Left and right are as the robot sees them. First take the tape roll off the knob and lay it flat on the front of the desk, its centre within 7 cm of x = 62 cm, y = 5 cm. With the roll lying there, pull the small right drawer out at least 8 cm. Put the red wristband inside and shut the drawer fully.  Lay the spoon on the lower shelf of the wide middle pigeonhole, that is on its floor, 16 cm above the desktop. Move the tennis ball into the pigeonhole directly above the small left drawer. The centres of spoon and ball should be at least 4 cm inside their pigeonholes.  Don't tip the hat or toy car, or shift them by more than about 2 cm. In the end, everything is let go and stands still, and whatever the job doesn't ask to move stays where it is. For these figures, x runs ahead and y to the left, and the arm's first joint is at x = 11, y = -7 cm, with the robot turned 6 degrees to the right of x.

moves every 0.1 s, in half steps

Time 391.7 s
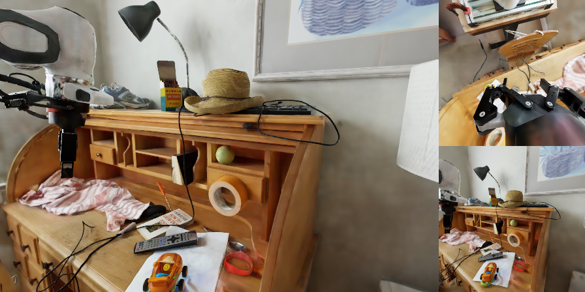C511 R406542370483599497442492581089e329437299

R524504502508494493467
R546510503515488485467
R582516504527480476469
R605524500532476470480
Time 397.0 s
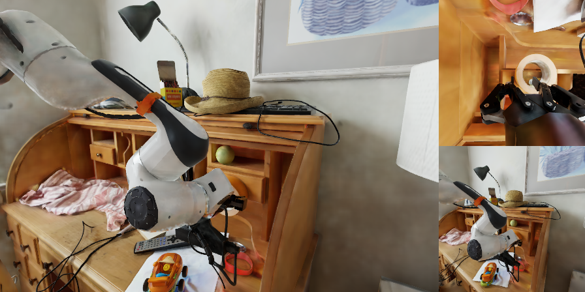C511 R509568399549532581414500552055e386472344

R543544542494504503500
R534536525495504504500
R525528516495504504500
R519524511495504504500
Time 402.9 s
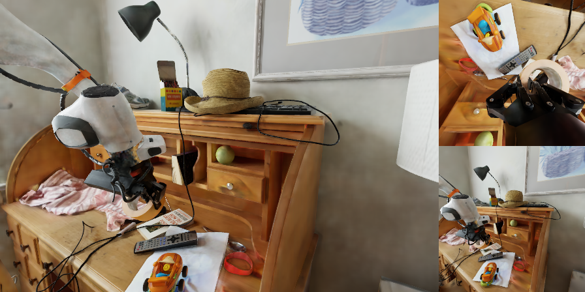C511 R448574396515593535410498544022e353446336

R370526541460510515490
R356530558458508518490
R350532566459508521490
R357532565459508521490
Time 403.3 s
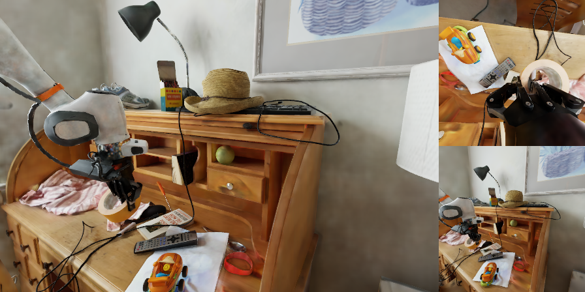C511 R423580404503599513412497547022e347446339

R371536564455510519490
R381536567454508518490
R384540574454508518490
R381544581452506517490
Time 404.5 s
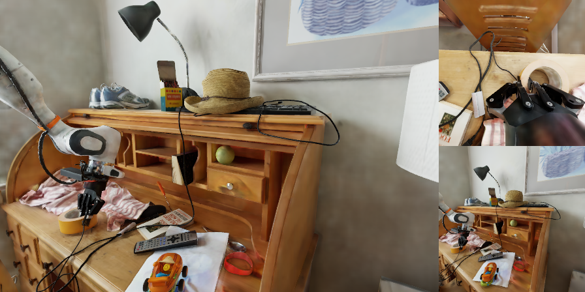C511 R376605422480591464414502551022e336468369

R495528527506504501490
R498514529506504501490
R496512528506504501490
R495512527506502501490
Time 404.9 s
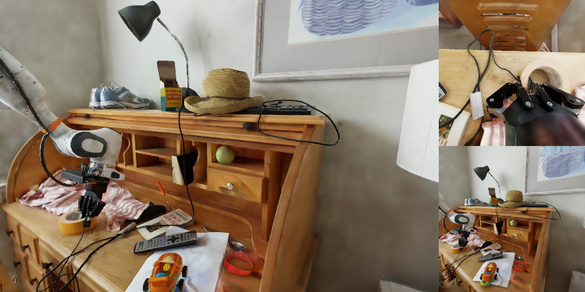C511 R376607422480591464414502552022e337470370

R495510525506502501490
R494510524506502501490
R496510520504502500490
R496510516
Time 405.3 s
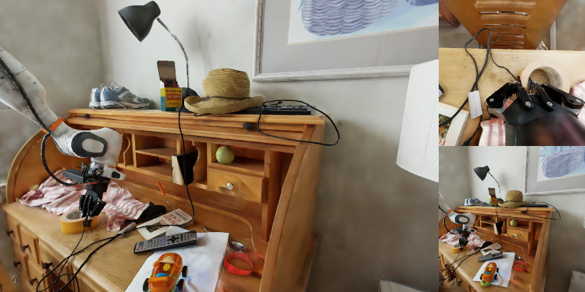C511 R376607424479591465415501553022e337470370

R499510511
R498510508
R499510506
R500510504
R500510504
R500510504
R500510504
R500510504
R500510504
R500510504
R500510504
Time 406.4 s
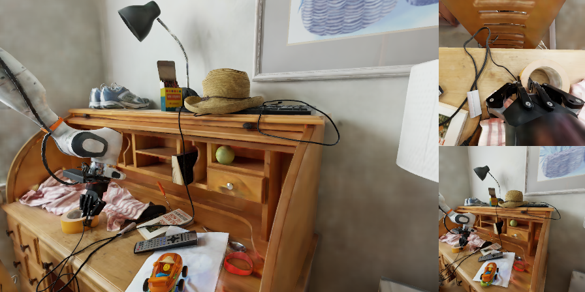C511 R376607425479591466415500553022e337470371

R500510504503500499522
R500510504503500499522
R500510504503500499522
R502506496499498497514
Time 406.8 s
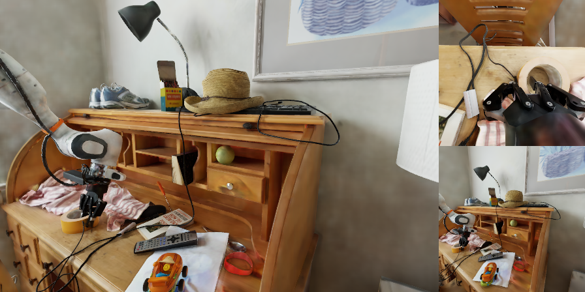C511 R375609426479592467416500554042e337471371

R504496493
R502490492
R501488494
R501488494
R502488492
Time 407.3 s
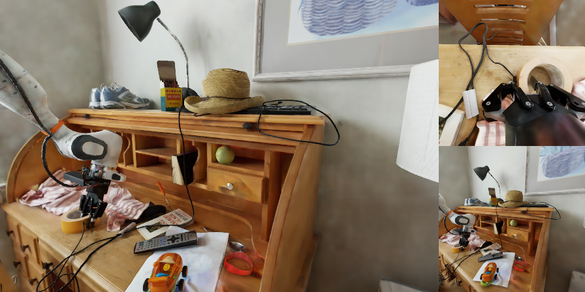C511 R375609426479592467415500553045e336472372

R502488492
R500490491
R499492490
R499476493
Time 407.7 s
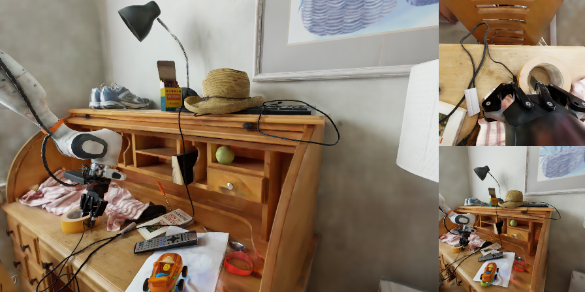C511 R376608427480592467415501553045e336471371

R499460497
R504436502
R506416506
R527406501505502498500
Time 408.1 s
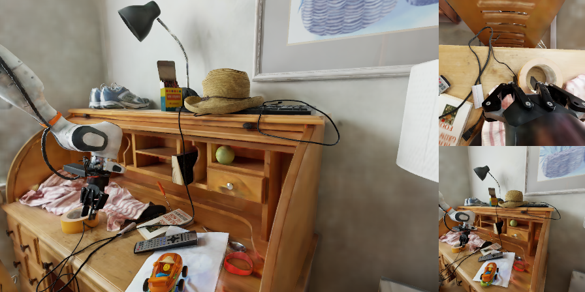C511 R377602427481592467414501551045e336468369

R546404495510504494500
R577410476517504489500
R597418460526504487500
R619428449533502482500
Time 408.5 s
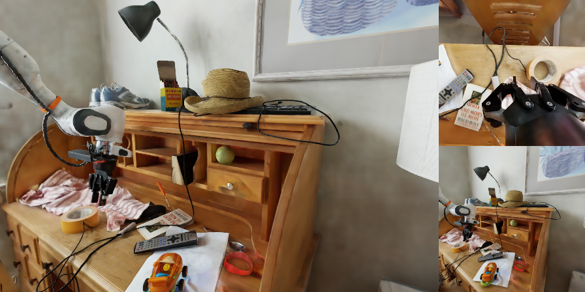C511 R391586425487596476415502552045e339459360

R627434442538502480500
R631434440541500479500
R633434440544500478500
R634430443544500478500
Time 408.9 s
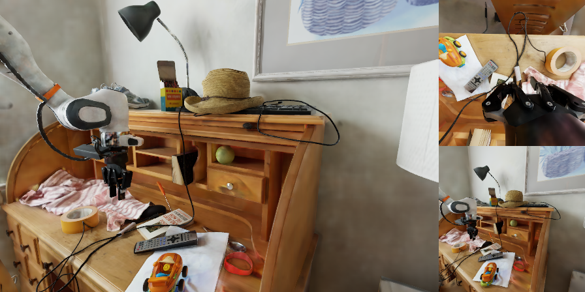C511 R414577417499600495415502553045e343449347

R635430444545500477500
R636428447543498476500
R640428449543498476500
R642436457546500475500
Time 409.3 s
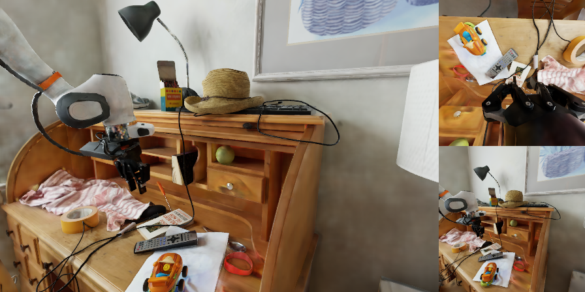C511 R435567408512598516415501552045e348444335

R649442465548500474500
R658456475548500471500
R667468482547500469500
R674478490545502468500
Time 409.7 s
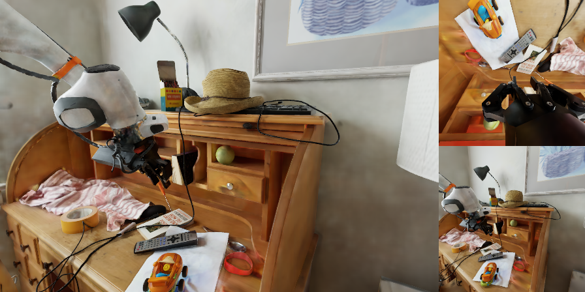C511 R457559402524588541415498552045e353444331

R637490500531502476500
R648498504532502474500
R657504513535502474500
R676504516541500470500
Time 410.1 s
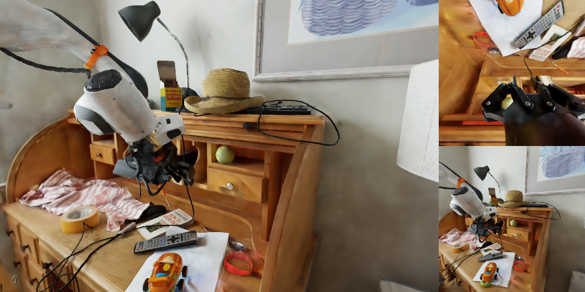C511 R473556400533577554415499553045e360447333

R677516526540500472500
R671526537539500474500
R642542557529500480500
R616554571523500483500
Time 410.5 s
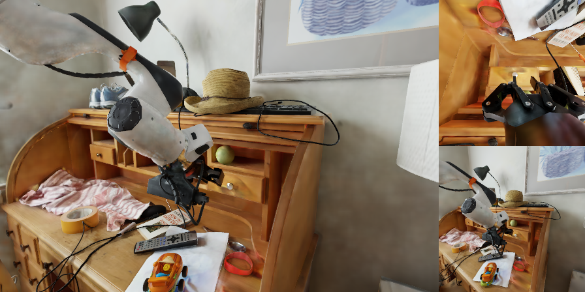C511 R495558402543560568415500553045e373457338

R588558576516500488500
R572554573511500492500
R559544559509500496500
R553534545508500498500
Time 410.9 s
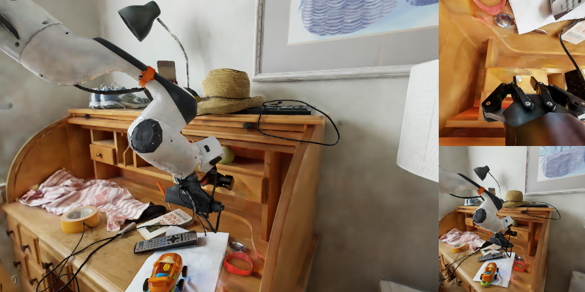C511 R502564411544556570415501552045e380465343

R544524528508502498500
R536516517508504498500
R527512513507504499500
R522512510507502499500
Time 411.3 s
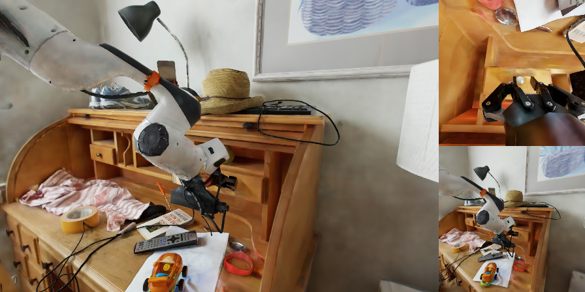C511 R504565413544555571415502552045e382468345

R520512509507502499500
R521512507506502501500
R518514505
R513510505
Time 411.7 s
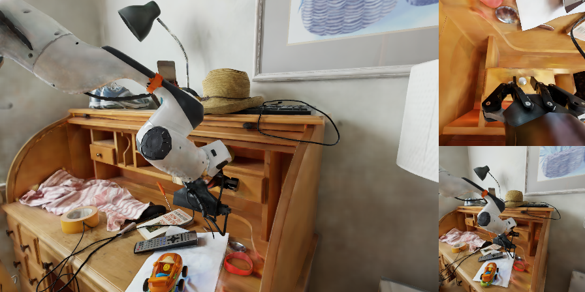C511 R506566413545554571415501553045e383470345

R506506506
R502500505
R498496504
R497496501
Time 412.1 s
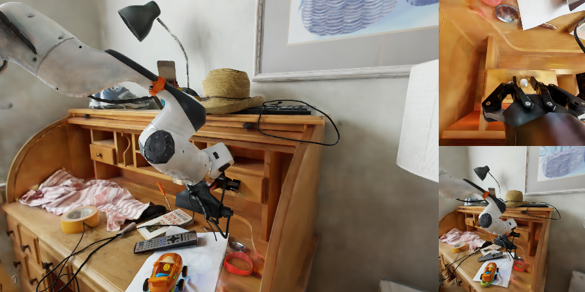C511 R507567414545554572415500553045e384471345

R496496498
R496496498
R496496498
R496496498
R496496498
R496496498
R496496498
R496496498500500500460
R496496498500500500460
R496496500500500500460
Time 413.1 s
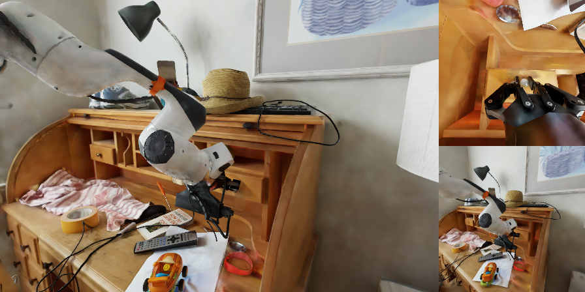C511 R507567413544554572415500553027e384471345

R496498503500500500469
R496496500500502500478
R496496500500502500477
R496496500500502500477
R496496500
R496496500
R496496500
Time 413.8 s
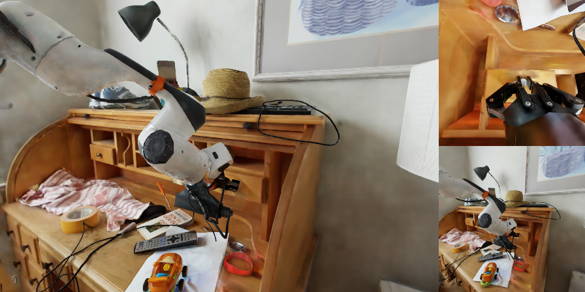C511 R507567413544553572415500553023e384471345

R496496500
R489496487
R481496476
R471496457
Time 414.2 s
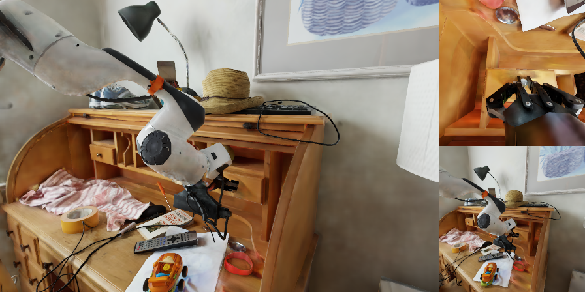C511 R506567413545553572415500553023e384470344

R461496442
R453496431
R448496424
R447496421
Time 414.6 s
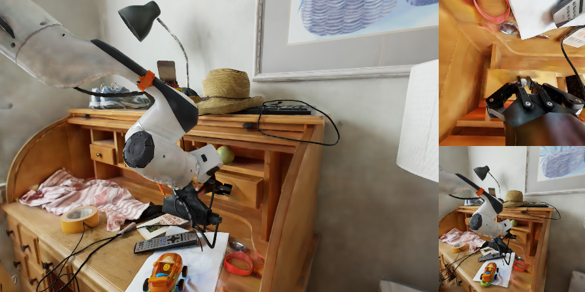C511 R501567404546554570416501554023e380464340

R448496424
R453496431
R459496441
R472496460
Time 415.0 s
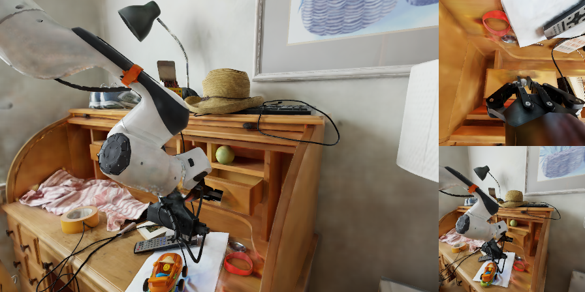C511 R495567394546554570416501554023e377459336

R483494477
R491494491
R495494497
R497494501
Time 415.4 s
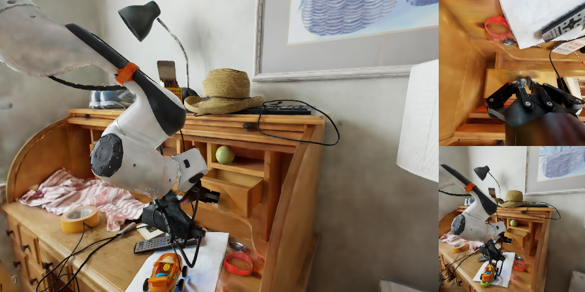C511 R493567392546555570416501554023e376457335

R497494501
R497494501
R497494501
R499494502
R498494504
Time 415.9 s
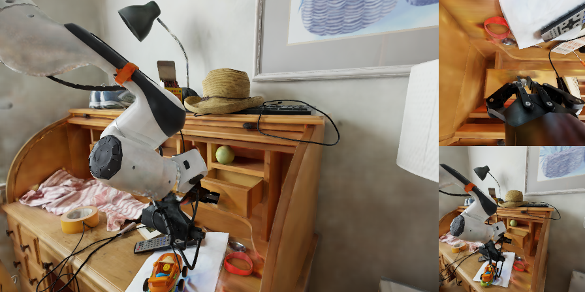C511 R493567392546554571416500554023e376457334

R500494504
R500496504
R500496504
R496496498500498500515
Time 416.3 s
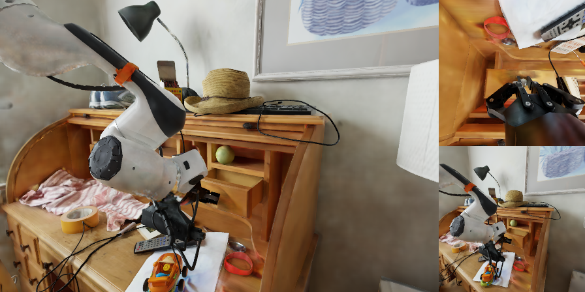C511 R493567392545554571416500554023e376457334

R492496493500498500515
R486496476500498500515
R479504454496500500508
R481532430486502504490
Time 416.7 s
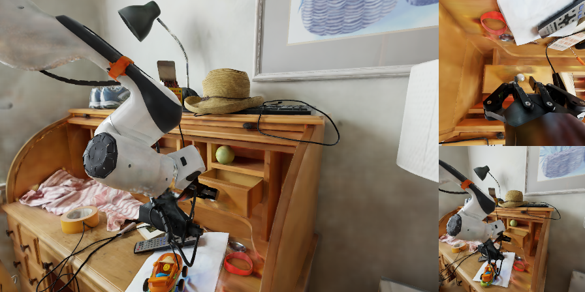C511 R491563391544551573415499552037e375455332

R486556417479502509490
R503586420468502517492
R520608426460502524500
R540628440451506528500
